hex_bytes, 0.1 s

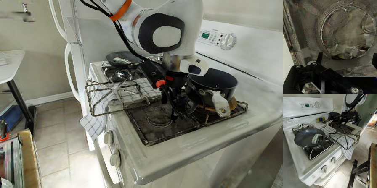R 111 333 419, -1 100 -1, -25 0 97, 88. Camera 348, 2 53 85, 100 -4 0

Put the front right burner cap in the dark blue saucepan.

8067FB81F800800800000
